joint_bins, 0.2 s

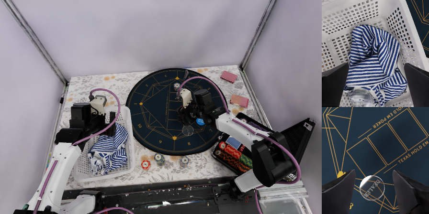R joints 21 89 56 -10 -18 -16, 361 -116 117, 54 55 -64, 71 -70 0, 59. L joints -9 67 58 -37 7 4, 306 245 185, 67 -22 -71, -28 -96 3, 88. Camera -101 15 930, 54 -3 -84, -9 -100 -2

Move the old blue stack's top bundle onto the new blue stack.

141 94 103 113 117 117 174 128 128 128 128 128 128 255
